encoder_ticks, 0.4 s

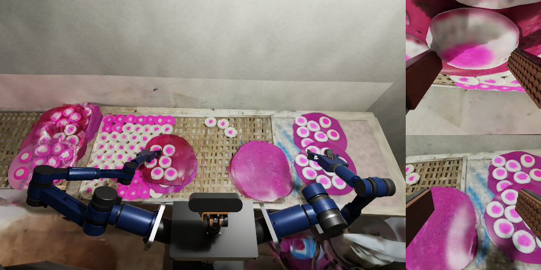R joints -100 80 149 -99 117 4, 318 -506 354, 76 3 -65, -2 -100 -7, 75. L joints 41 19 -122 0 39 69, 486 341 37, 66 -18 -73, 15 98 -10, 65. Camera -188 32 1352, 51 0 -86, 1 -100 0
907,2958,3748,924,3374,2094,75,2519,2259,654,2050,2489,2838,65

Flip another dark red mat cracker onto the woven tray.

907,2958,3748,924,3374,2094,75,2505,2242,636,2028,2491,2849,45
